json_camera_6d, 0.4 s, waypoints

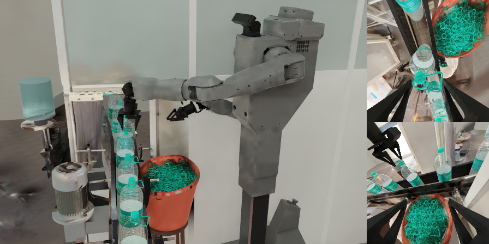R -75 -18 2094, -88 44 -18, -22 -4 98, 89. L -276 29 1876, -7 93 37, 99 9 -3, 65. Camera 1040, 0 -94 -34
{"right": {"position": [-0.075, -0.018, 2.094], "rotation": [-0.423, -0.896, -0.132, -0.218, -0.040, 0.975], "gripper": 0.089}, "left": {"position": [-0.276, 0.029, 1.876], "rotation": [0.067, -0.366, 0.928, 0.995, 0.094, -0.035], "gripper": 0.065}}

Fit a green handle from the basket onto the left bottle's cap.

{"right": {"position": [-0.074, -0.017, 2.096], "rotation": [-0.424, -0.896, -0.132, -0.218, -0.040, 0.975], "gripper": 0.089}, "left": {"position": [-0.280, 0.039, 1.878], "rotation": [0.068, -0.361, 0.930, 0.995, 0.096, -0.035], "gripper": 0.060}}
